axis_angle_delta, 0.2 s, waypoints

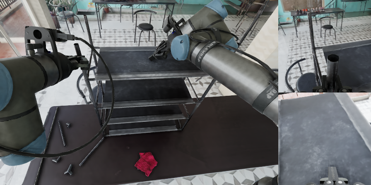R 619 -159 561, 19 65 -74, 96 -27 1, 0. L 498 130 652, 87 -23 -43, -25 -97 1, 14. Camera 74 -4 945, 65 -13 -75, -13 -99 6

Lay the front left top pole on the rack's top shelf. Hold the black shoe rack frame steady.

right position: 0.0 -0.1 -0.3; rotation: -0.52 0.85 -0.09 0.5
left position: 0.0 0.0 0.8; rotation: -0.41 -0.91 0.08 0.3; gripper: 0.0
